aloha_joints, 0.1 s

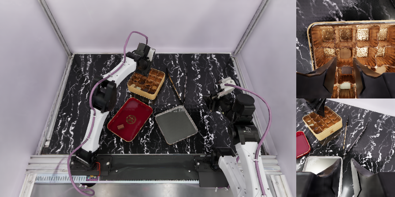R joints -1 32 37 -20 -25 -6, 248 -238 247, 88 41 -25, 43 -90 0, 22. L joints -27 138 123 -42 -1 -2, 515 50 77, 51 -23 -83, -42 -91 0, 32. Camera -186 22 938, 52 0 -86, 1 -100 0
[-0.469, 2.403, 2.146, -0.727, -0.025, -0.039, 0.37, -0.012, 0.566, 0.639, -0.352, -0.432, -0.109, 0.25]

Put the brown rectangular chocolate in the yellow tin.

[-0.471, 2.178, 1.954, -0.727, 0.012, 0.038, 0.36, -0.012, 0.566, 0.639, -0.352, -0.432, -0.109, 0.25]
